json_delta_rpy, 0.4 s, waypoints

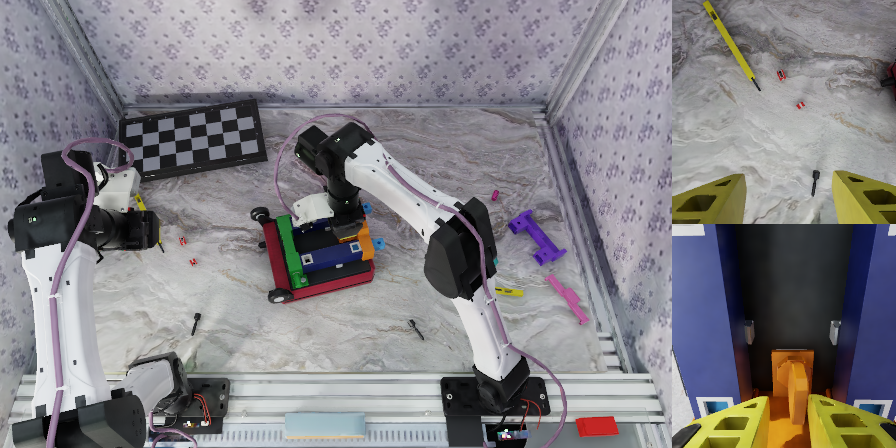R 309 -17 127, -2 0 -100, 96 27 -2, 19. L 226 340 255, 47 1 -88, 2 -100 0, 41. Camera -170 -2 953, 50 0 -86, 0 -100 0

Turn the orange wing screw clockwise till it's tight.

{"right": {"position": {"x": -0.8, "y": 0.0, "z": 6.3}, "rotation": {"roll": 0.8, "pitch": -0.5, "yaw": -0.3}, "grip": 0.21}, "left": {"rotation": {"roll": 0.0, "pitch": -0.1, "yaw": 0.0}}}
